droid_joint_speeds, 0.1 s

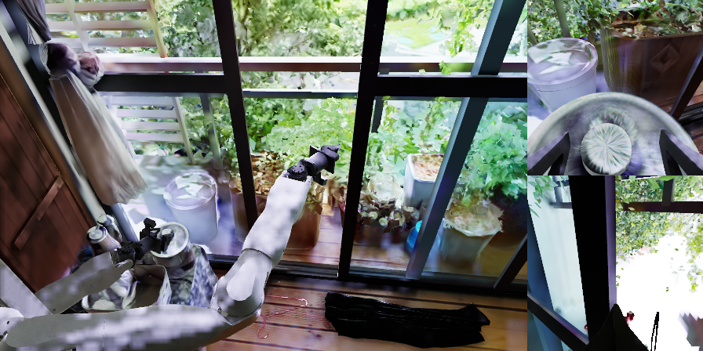R joints -67 -67 61 56 100 2 23, 798 -799 913, 81 -58 -4, 58 81 2, 0. L joints 21 8 -50 -88 32 24 -32, 649 -126 538, 88 -28 -37, -30 -95 0, 70. Camera -215 -782 1713, 72 18 -67, 18 -98 -7

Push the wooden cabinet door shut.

[0.18, -0.33, -0.03, 0.77, -0.37, 0.21, 0.37, 1.00, -0.18, 0.14, 0.01, -0.45, 0.02, 0.18, -0.13, 0.22]
